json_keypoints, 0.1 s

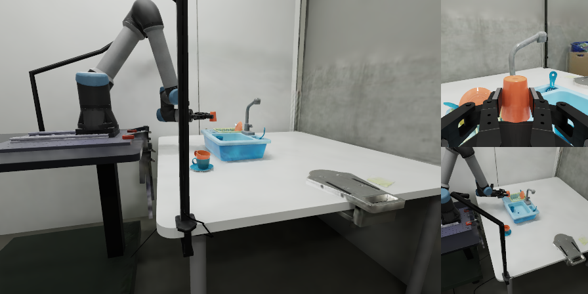R 532 123 193, 92 -39 0, -39 -92 -7, 34. Camera 254 -1027 290, 27 94 -23, 96 -28 1
{"arm": {"points": [421.4, 170.3, 192.2, 542.3, 147.9, 194.4, 521.3, 98.6, 190.7]}}

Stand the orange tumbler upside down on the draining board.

{"arm": {"points": [421.7, 171.2, 169.4, 536.1, 133.4, 169.6, 528.2, 115.0, 169.7]}}
